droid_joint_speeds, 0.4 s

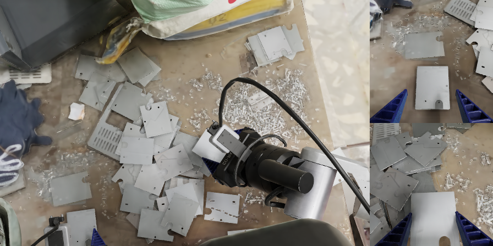R joints -18 -48 49 -118 -21 44 -67, 349 -75 43, 52 48 -71, 68 -73 0, 60. L joints 43 16 -10 -142 7 48 88, 234 238 63, 67 -5 -74, -8 -100 0, 68. Camera 144 36 1097, 25 -6 -97, -23 -97 0

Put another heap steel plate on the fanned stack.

[-0.07, -0.08, -0.35, 0.35, -0.14, 0.01, 0.25, 0.52, 0.00, 0.00, 0.00, 0.00, 0.00, 0.00, 0.00, 0.35]
